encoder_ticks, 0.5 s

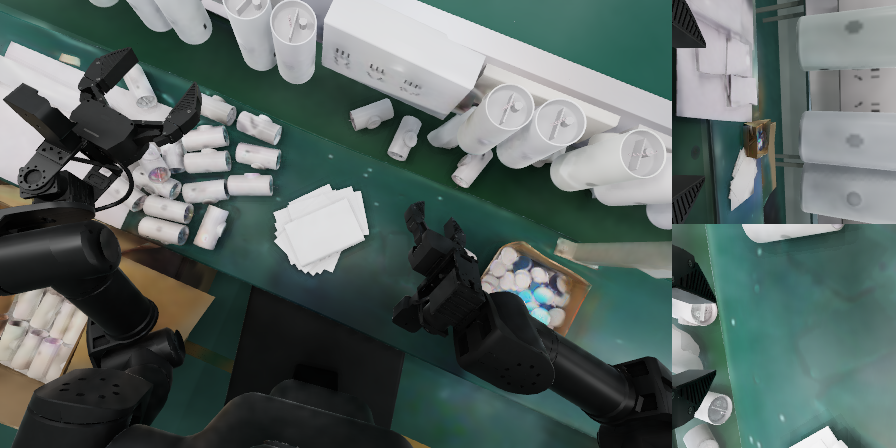R joints -23 -56 53 -141 75 -3 92, 375 -148 85, 60 -7 -80, 26 96 11, 63. L joints 3 13 34 -144 7 62 -43, 485 342 264, 94 -25 -25, -26 -97 -2, 108. Camera 264 29 764, 7 2 -100, 23 -97 0
1787,1412,2656,443,2906,2009,3094,63,2078,2194,2435,413,2132,2756,1560,108

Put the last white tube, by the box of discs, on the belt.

1812,1364,2640,404,2871,2035,3102,64,2078,2194,2435,413,2132,2756,1560,108
